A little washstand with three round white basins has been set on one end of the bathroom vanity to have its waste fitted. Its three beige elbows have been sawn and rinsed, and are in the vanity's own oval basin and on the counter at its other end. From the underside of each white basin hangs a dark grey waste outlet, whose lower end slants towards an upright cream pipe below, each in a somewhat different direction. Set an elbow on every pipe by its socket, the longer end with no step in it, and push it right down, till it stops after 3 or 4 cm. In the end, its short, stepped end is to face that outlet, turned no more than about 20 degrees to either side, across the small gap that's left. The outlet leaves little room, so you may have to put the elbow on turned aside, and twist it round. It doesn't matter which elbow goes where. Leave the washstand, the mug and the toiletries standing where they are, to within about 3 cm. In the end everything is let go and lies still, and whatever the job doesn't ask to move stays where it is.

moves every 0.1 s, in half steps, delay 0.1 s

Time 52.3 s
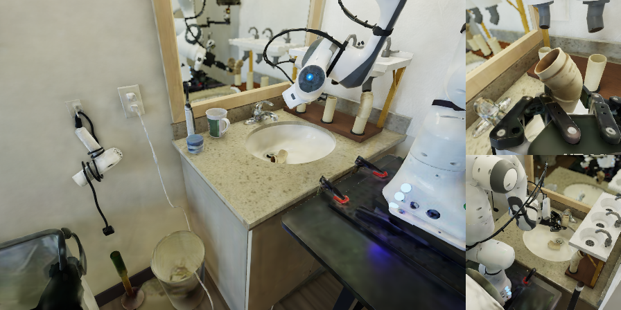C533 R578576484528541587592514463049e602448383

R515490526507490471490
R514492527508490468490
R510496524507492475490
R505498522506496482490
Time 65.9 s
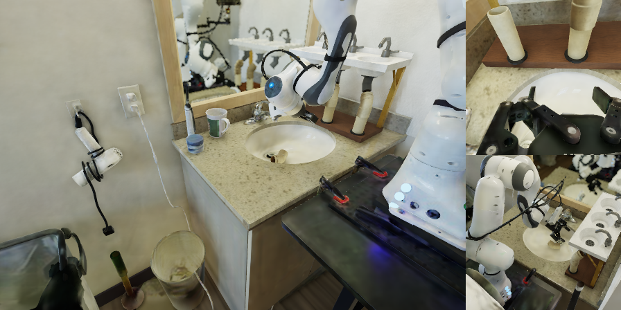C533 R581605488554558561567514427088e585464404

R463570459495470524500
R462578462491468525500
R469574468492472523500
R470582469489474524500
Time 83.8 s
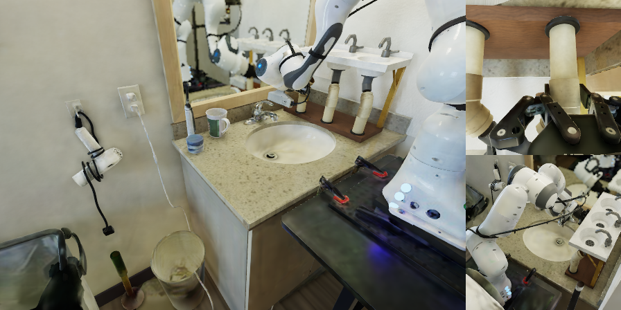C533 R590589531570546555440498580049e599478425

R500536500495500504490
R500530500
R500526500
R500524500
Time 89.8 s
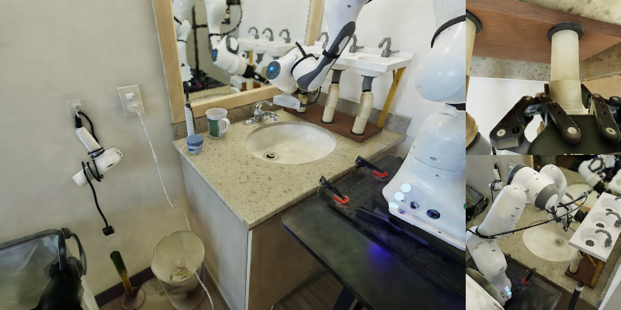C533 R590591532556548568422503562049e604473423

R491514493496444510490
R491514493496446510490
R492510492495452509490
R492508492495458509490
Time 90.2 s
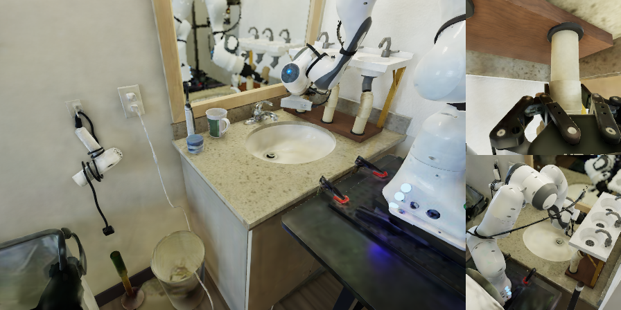C533 R589592533538548579409502542049e608470421

R494508492494470507521
R494508492494480507521
R496508491494486507521
R500508489497490508514
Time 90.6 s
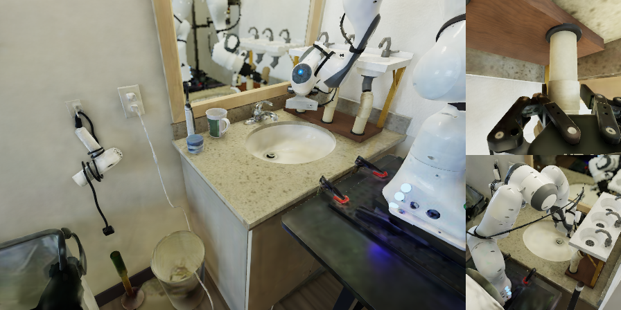C533 R588592533530549582406502533061e610468420

R505506491497494508505
R507506491497494508500
R511506491496496506500
R513502490
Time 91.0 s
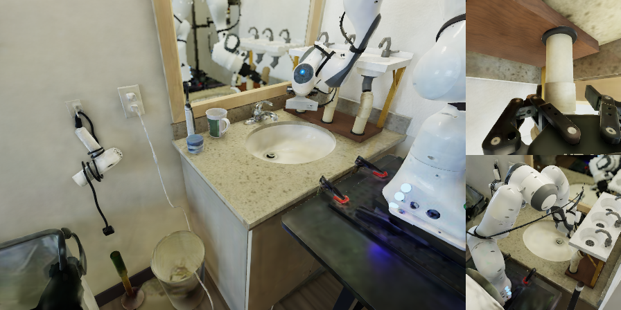C533 R587593533526550582405500530070e610468420

R509498492
R505496491
R499494494
R498496496
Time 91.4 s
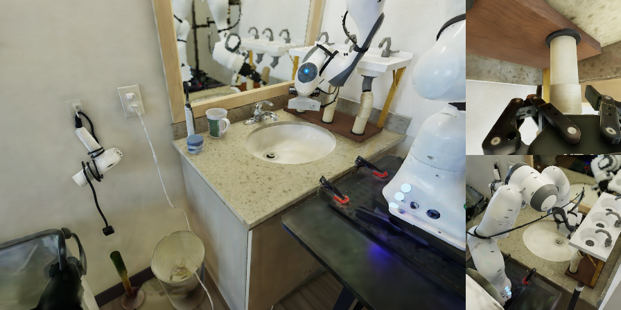C533 R589593532525551582405500530070e611468419

R499498498502508499500
R499498498502516499500
R499498498502530499500
R500496500501540497500
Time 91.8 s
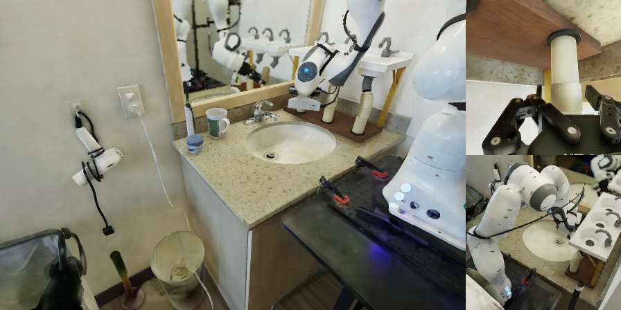C533 R589593531529552581406498535070e610467419

R497494503502544495500
R498498505499546494500
R501504506499546492500
R503512507497548493500
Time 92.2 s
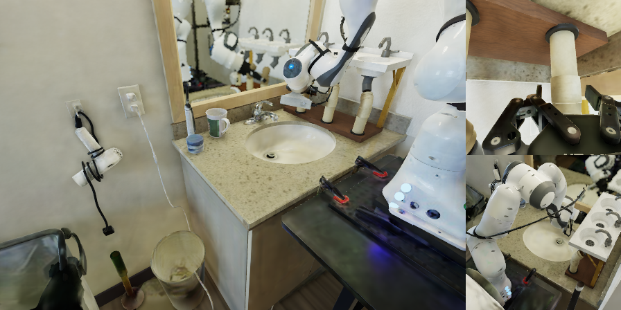C533 R589589530545551574416496554070e607468419

R503518507495544493500
R503522507495538493500
R503524507494526492500
R502526506492518492500
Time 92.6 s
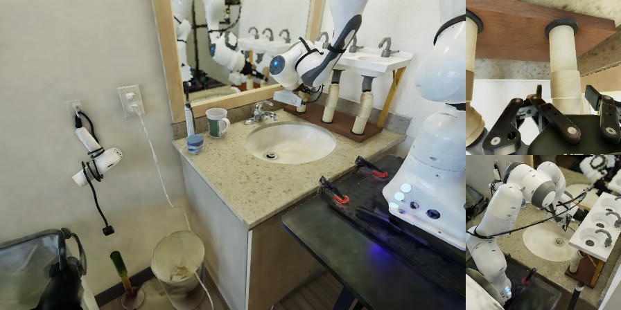C533 R589588531557550566426495567070e604471420

R502526504492512492500
R501522502493510494500
R500520500493508494500
R501518497493508494500
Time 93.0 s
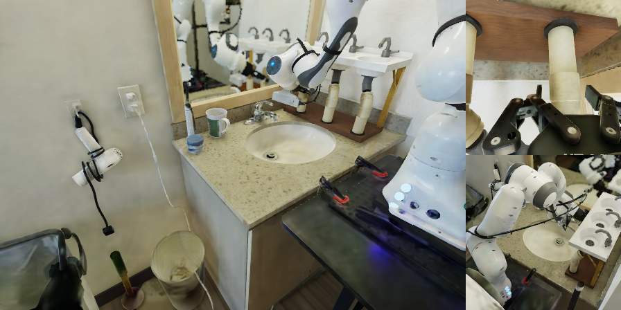C533 R590589531559550564428496569070e603473422

R499516498493506494500
R498512501496504495500
R499508503
hold
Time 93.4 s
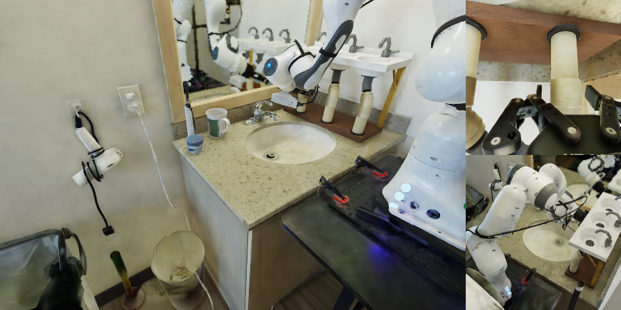C533 R589591531561550561430500571070e602474423

hold
R502496499
R502494499
R501496497
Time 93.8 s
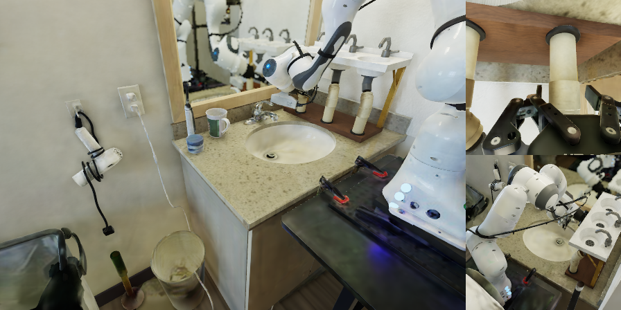C533 R589591532562550561430500571070e602475424

R501496497
R501496497
R501496497
R501496497
R501496497
R501496497
R501496497
R501496497
R501498497
R502500495
R502500495
R502500495
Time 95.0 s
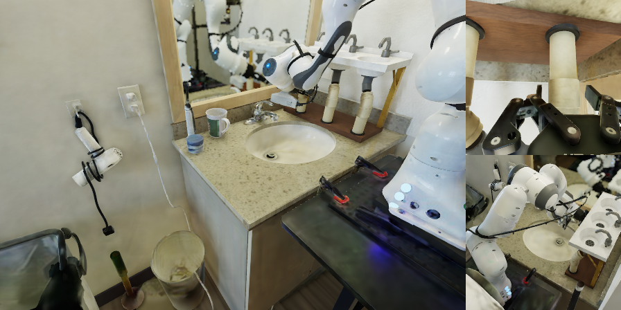C533 R589591531562550561430500571070e602475424

R501500497
hold
hold
hold
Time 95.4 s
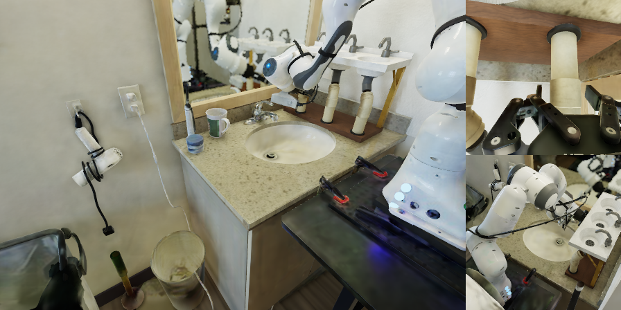C533 R590591531562550561430500571070e602475424

R501502502501500502460
R501502502501500502460
R501502502501500502460
R501502502501500502460
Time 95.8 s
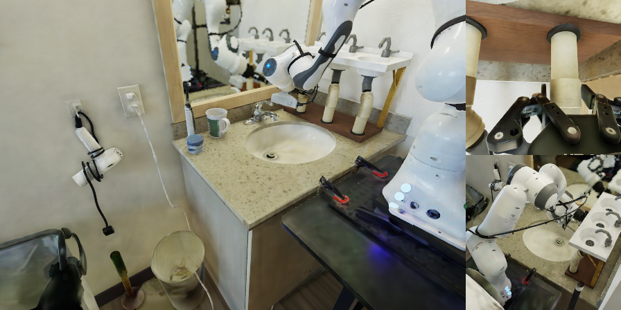C533 R589591531562550561430500571049e602475423

R501502502500500500460
R501502502500500500460
R501502502500500500460
hold
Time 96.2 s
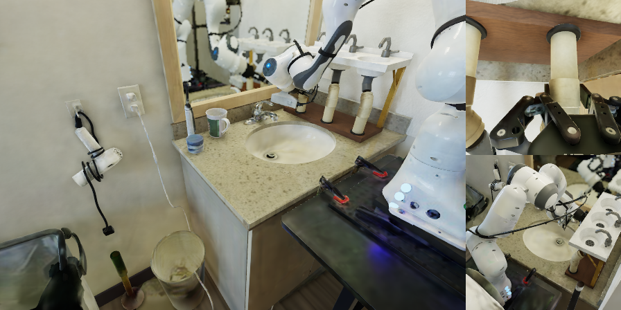C533 R589591531562550561430500571049e602474423

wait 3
R501508502501492502490
R499512503499484503490
R499514503499470503490
R498518501499460503490
R498518501499454503490
R498518501497452503490
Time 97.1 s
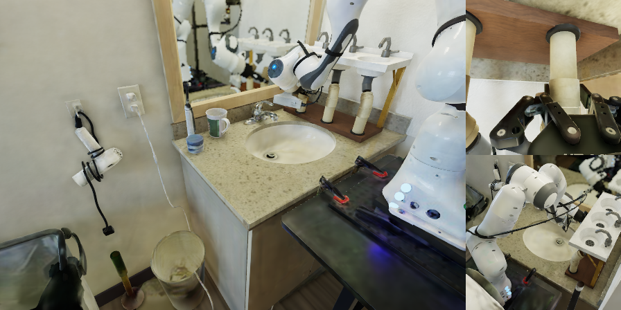C533 R589591531552549570420500560049e605472421

R498518501497452503490
R498518501497452503490
R498516501497458503490
R498514501496464502490
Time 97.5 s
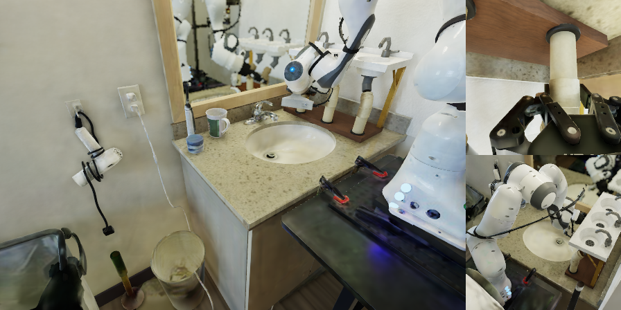C533 R589591532534550580408500540049e608468419

R498514501496476502490
R498514501498486501490
R500514500498492501490
R500514500498494501490
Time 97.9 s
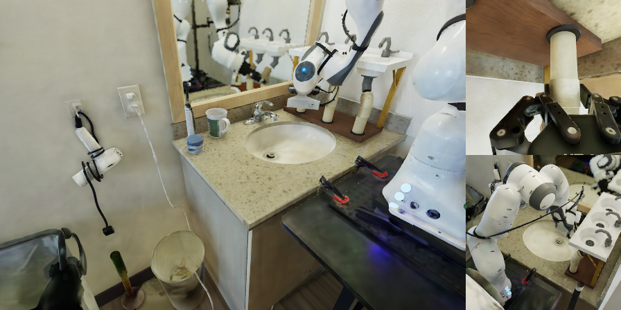C533 R588591532528550582405500532049e610467418

R500514500
R500514500
R500514500
R500514500
R500514500499496503514
R500514500499496503514
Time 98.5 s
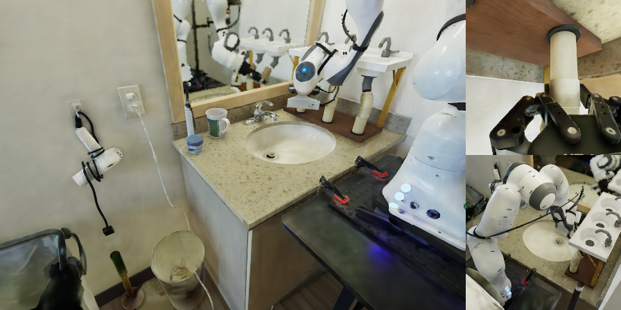C533 R588591532528550582405500532049e610467418

R500514500499496503514
R498510501498496501507
R493504503
R489498505
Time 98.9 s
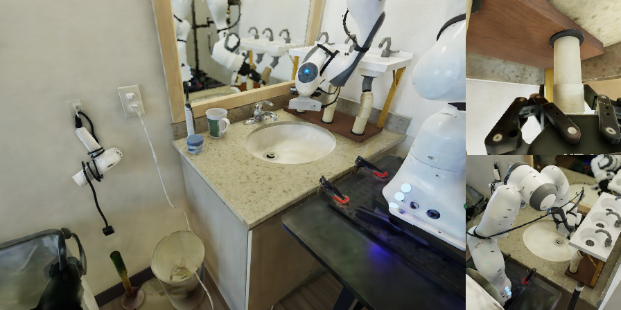C533 R590593531527551582405500531062e611467419

R490496507
R490496507
R490496507
R492498506
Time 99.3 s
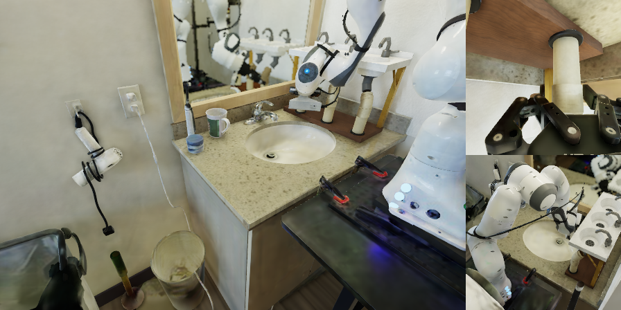C533 R589593531526551582405500530062e611467419

R495500504
R495492489500500500526
R492484477500500500526
R488466455500500500524
